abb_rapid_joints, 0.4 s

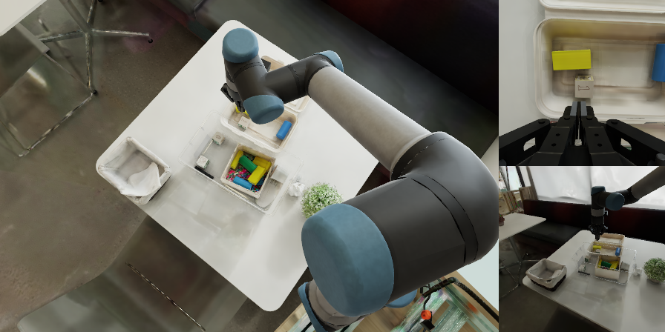R joints -197 -70 103 -123 -90 51, 589 -40 138, 1 0 -100, -93 -38 -1, 1. Camera 274 197 945, 19 -16 -97, -64 -77 0
MoveAbsJ [-197.1,-70.2,103.3,-123.4,-89.6,50.5], vmax, fine, tool0;
g_MoveTo 1.3;

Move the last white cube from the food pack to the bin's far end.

MoveAbsJ [-197.3,-70.1,104.0,-124.2,-89.6,50.8], vmax, fine, tool0;
g_MoveTo 41.1;
